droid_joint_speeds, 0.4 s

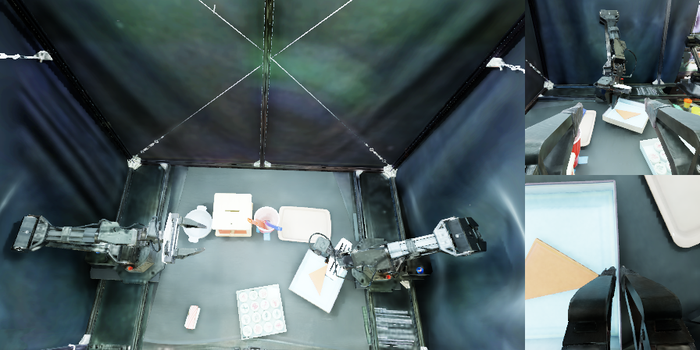R joints 8 -30 66 -17 40 50, 6 -271 49, 15 25 -96, 88 -47 1, 2. L joints 2 -56 67 3 -18 -4, 9 171 322, 2 -99 11, -100 -1 3, 61. Camera -209 -6 1229, 44 0 -90, 3 -100 2

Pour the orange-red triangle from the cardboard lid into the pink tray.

[0.01, 0.01, 0.01, -0.01, -0.01, 0.02, 1.00, 0.00, 0.00, 0.00, 0.00, 0.00, 0.00, 0.00]
